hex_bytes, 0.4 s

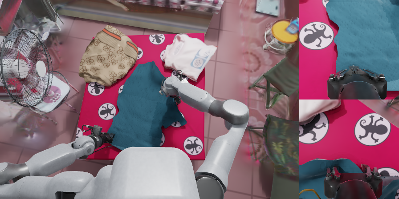R 164 1262 441, 15 98 9, 51 0 -86, 65. L -223 1245 201, 33 88 33, 89 -19 -41, 0. Camera 1277, 0 94 33, 100 0 0

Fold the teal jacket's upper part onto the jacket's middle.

80D7FD7F98047FB810765800800800800800800FFF
